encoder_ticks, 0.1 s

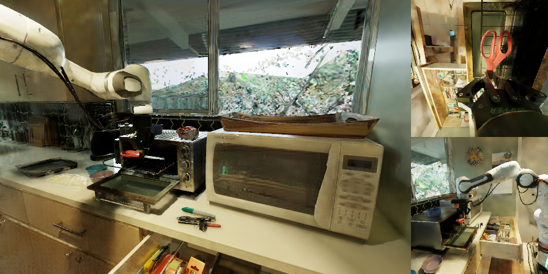R joints 25 17 -26 -91 7 107 81, 643 33 206, -1 0 -100, 99 12 -1, 20. Camera 125 -546 410, 86 48 -17, 48 -88 0
2337,2237,1754,1008,2128,3264,2968,20

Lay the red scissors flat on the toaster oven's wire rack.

2354,2248,1760,1027,2127,3260,3020,0
